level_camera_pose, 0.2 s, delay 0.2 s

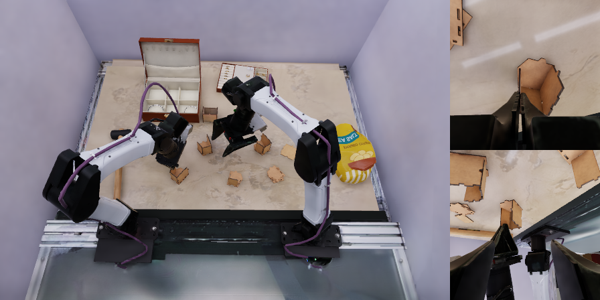R 3 811 445, -26 95 -16, 50 -1 -87, 68. L -167 899 412, 9 96 25, 93 1 -36, 2. Camera 960, 2 88 47, 100 -2 0
R501703361474595484550499413068 L458725353509596525593501464002

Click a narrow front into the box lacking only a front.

L458722353510596525593500463000
